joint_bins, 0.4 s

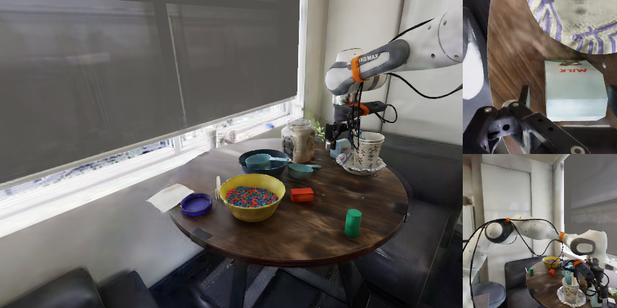R joints 4 29 -34 -86 15 110 -8, 627 -266 43, -2 0 -100, 39 92 0, 81. Camera 294 622 405, 68 -63 -38, -70 -71 -8

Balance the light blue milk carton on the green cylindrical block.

128 128 129 128 127 129 128 80
